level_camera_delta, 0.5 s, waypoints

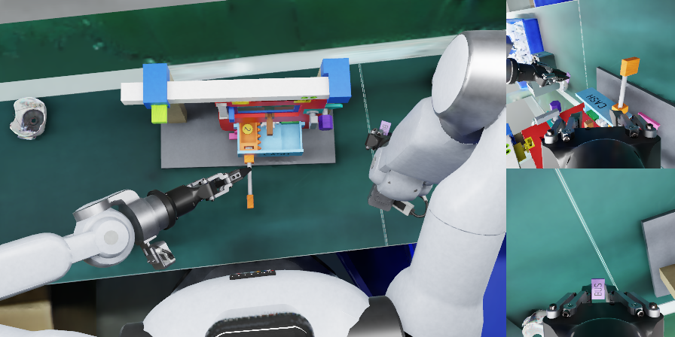R 272 1198 276, 9 90 42, -96 -3 28, 19. L -24 1100 179, 73 52 44, -57 82 -4, 42. Camera 1273, 0 99 17, 100 0 0

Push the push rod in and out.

R500500500500500500481 L480558446512493453501
